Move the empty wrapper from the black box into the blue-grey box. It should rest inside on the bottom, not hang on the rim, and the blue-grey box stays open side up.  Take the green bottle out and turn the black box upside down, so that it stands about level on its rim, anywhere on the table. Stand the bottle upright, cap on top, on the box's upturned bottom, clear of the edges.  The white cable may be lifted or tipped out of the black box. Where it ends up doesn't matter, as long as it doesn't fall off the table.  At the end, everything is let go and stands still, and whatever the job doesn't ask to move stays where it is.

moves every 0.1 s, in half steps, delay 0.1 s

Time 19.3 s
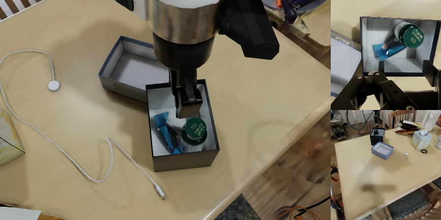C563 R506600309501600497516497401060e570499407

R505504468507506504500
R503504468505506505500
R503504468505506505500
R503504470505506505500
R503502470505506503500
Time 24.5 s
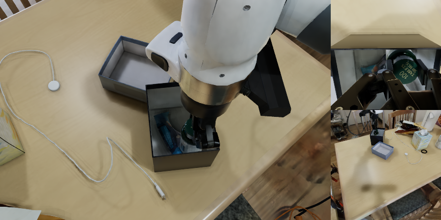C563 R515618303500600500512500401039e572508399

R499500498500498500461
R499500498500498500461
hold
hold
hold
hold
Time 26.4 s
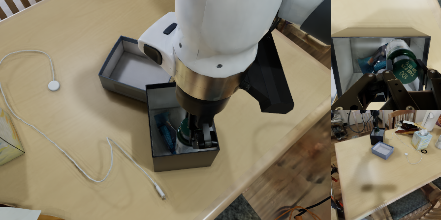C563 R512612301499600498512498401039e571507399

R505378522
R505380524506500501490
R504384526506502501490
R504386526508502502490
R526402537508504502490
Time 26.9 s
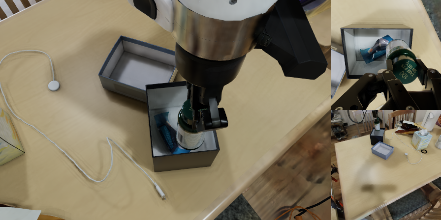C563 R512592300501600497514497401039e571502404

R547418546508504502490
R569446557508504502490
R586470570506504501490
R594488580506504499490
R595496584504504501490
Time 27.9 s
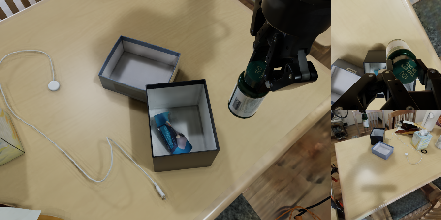C563 R536584311500600500512500401039e580488418

R584526577500518502490
R582536573498522501490
R578542570498524501490
R574546569498528501490
R573548566498530501490
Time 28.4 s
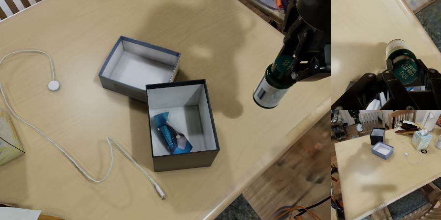C563 R550592319501600501500501400039e583484426

R573550565498530501490
R574550563498532501490
R574548561498532501490
R572548560498530501490
R552528549498522501490
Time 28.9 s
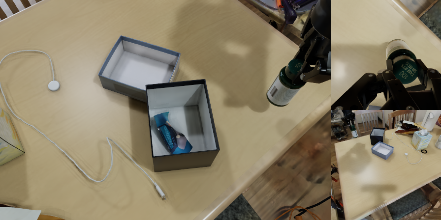C563 R561603325501600501483501402039e585482428

R543528543498518501490
R536526537498514501490
R531522534498512501490
R526524529498508501490
R519526523498506501490
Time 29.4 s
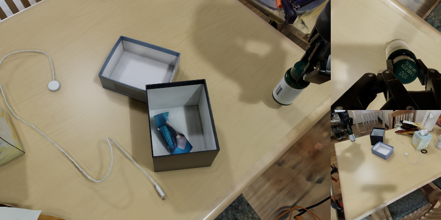C563 R568611330500600501471501404039e586482429

R514526518
R513520515
R514518511
R516518510
R516518510
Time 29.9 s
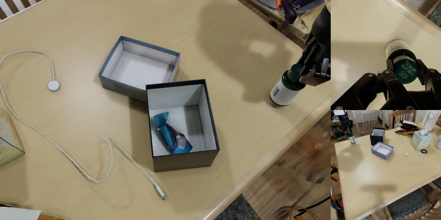C563 R568616332499600501470501405039e587483427

R514520510
R514520510
R514516510
R514508510
R512504511
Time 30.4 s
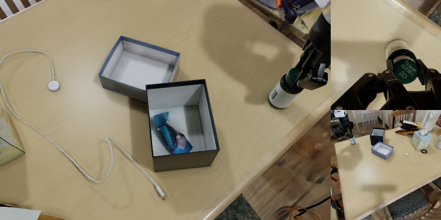C563 R568619332499600501469501405039e588484425

R512502511497500497531
R512502511497500497531
R512502511499500498531
R511500513499500498524
R508496510499500498516
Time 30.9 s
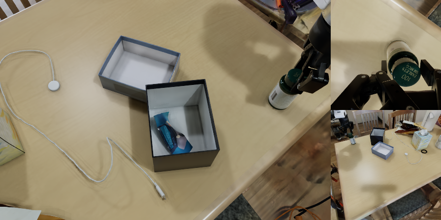C563 R569620332499600501469500405053e588484425

R504492507499500498508
R503490505
R503490503
R501492502
R501496502
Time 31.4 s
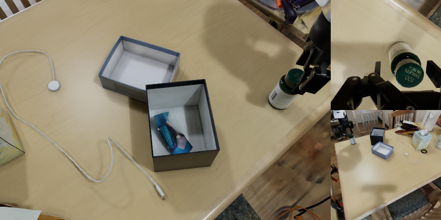C563 R570619333500600500469500405070e587484426

hold
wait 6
R498476500
R498450500
R488426497
R479408495501502502500
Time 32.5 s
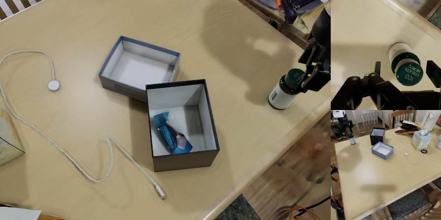C563 R570617333501600499470500405070e587483428

R453418489503504505500
R434436484504506507500
R417462478504508509500
R407480474506508510500
R402490471506506510500
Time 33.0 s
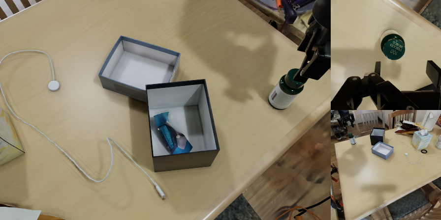C563 R562605330500600498467499406070e583481433

R401496466507504512500
R400500462507504512500
R400500460507504512500
R402500461508504510500
R403500459508504510500
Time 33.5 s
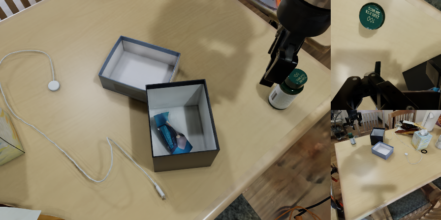C563 R547603327496600499463498407070e582482429

R403498459508504510500
R405498457506504508500
R408500456506504508500
R408500456506504508500
R408500456506504508500
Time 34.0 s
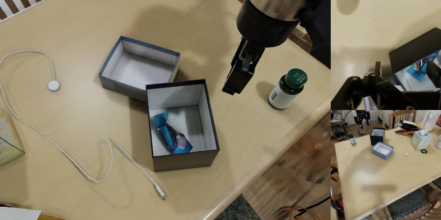C563 R529601321491600501459497409070e580487420

R408500454507504506500
R435502462505502505500
R439502463505502505500
R446502467505500503500
R448500467505500503500
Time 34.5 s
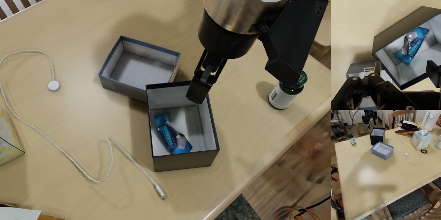C563 R515601317488599503457497410070e577492413

R459500472505500503500
R465502475
R471502477
R473502477503500503500
R474502479
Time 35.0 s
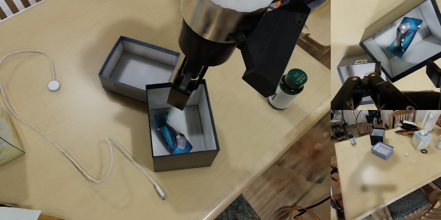C563 R508600314486599504456497410070e576496409

R476502480
R477502482
R477502482504500501500
R479502483
R485502484
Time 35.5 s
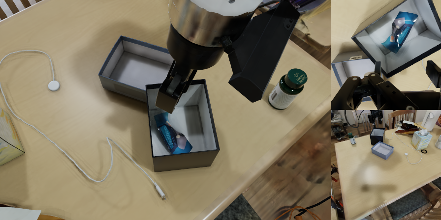C563 R504600313486599504455497411070e574498408

R491504486
R497504487
R499504487
R498504489
R498504489
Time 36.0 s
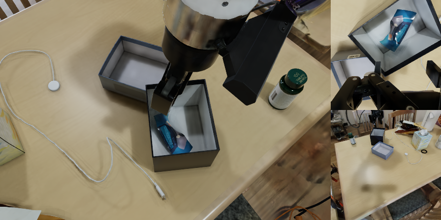C563 R503600312485599504455497411070e574499407

R498502491
R497502493
R497502495
hold
hold
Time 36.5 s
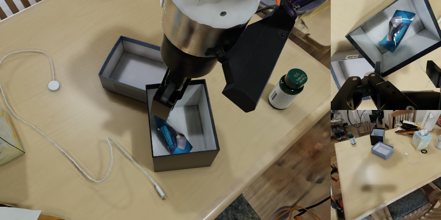C563 R502601311485599505455498411070e574501405

hold
R503498503
R503498503
R503498503
R503498503
R503498503
R503498505
R506526499
R512554495
R512582493
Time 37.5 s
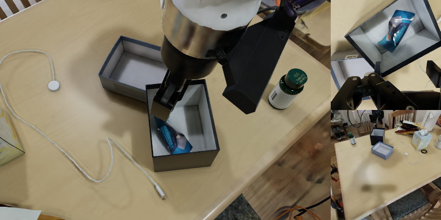C563 R503601311485599505455498410070e574501404

R509600488
R503608486
R497608487
R493606488
R491602488
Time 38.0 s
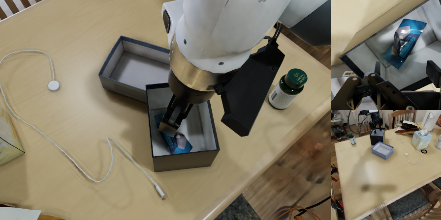C563 R505615311486599508455501411070e575506400

R487594487
R485584486
R485560486
R485550484493500503500
R488542481494500501500
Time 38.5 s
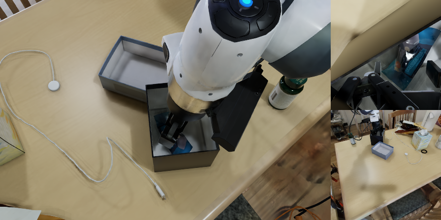C563 R505632312486599508455501411070e574514395

R491534479494500501500
R492534482494498501500
R490532483493498503500
R491528486493498503500
R491526488494498501500
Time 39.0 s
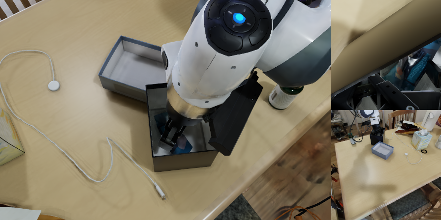C563 R505636312486599509454501411070e574516394

R492526492494498501500
R492522490494498501500
R492520490494498501500
R492520490494498501500
R494520490494498501500
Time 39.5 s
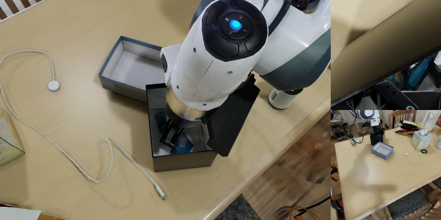C563 R504639312485599509454501411070e573517393

R494522492494498501500
R494520490494500501500
R494518490492500500500
R494514490492498500500
R494512490494498501500
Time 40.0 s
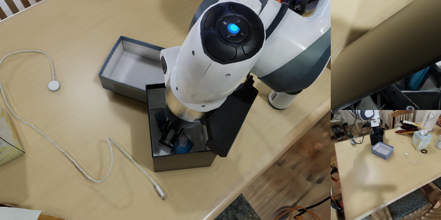C563 R504641312486599509454501411070e573518393

R496512491494498501500
R496510491494498501500
R496510493
R497508497
R498504500
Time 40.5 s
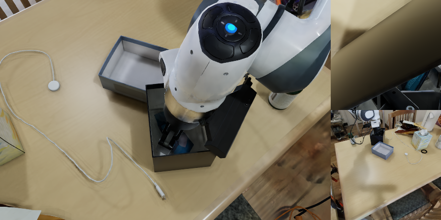C563 R503642311485599506455499411070e572518392

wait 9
R500500502
R500496502
R500496502500500500460
R500496502500500500460
R500498502500500500460
